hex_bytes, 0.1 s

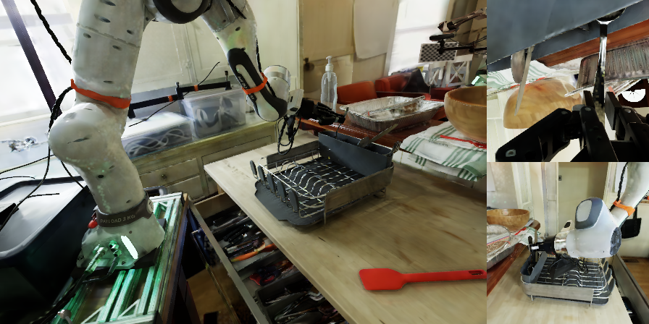R 322 274 848, 93 36 -5, 14 -24 96, 15. Camera 503, -5 43 90, 99 12 0

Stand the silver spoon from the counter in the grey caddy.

800800800800800800FFC
